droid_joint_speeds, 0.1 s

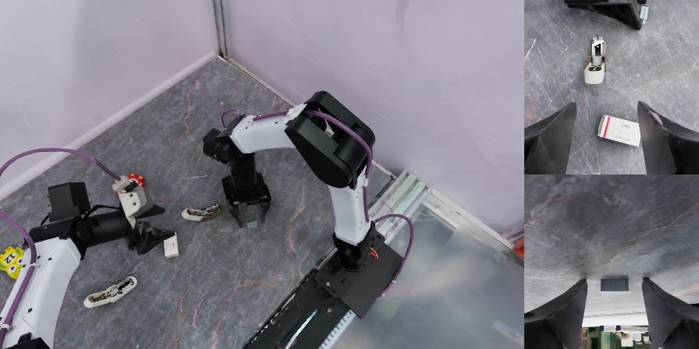R joints 9 109 66 -57 -10 41, 243 -210 13, -22 14 -97, -53 -85 0, 53. L joints -29 124 96 -38 63 64, 344 -46 106, -28 -87 -41, -95 31 0, 58. Camera -1 8 805, 34 -36 -87, -72 -70 1

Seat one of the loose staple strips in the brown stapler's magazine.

[0.00, 0.03, -0.03, 0.04, -0.04, 0.06, 0.36, 0.00, 0.00, 0.00, 0.00, 0.00, 0.00, 0.32]
